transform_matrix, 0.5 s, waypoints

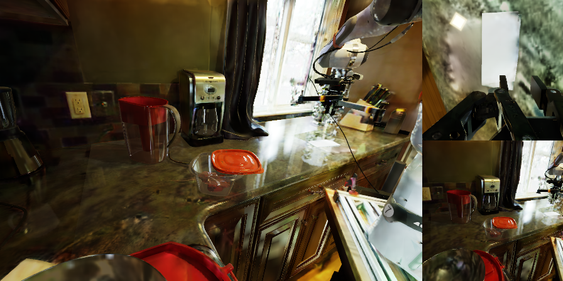R 608 90 178, 0 0 -100, 80 60 0, 33. Camera -501 377 363, 88 31 -37, 34 -94 4
matrix: -0.602 0.798 -0.003 0.608 0.798 0.602 0.001 0.090 0.003 -0.002 -1.000 0.178; gripper: 0.033

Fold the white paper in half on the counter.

matrix: -0.598 0.801 -0.007 0.609 0.801 0.598 -0.002 0.090 0.003 -0.007 -1.000 0.177; gripper: 0.034
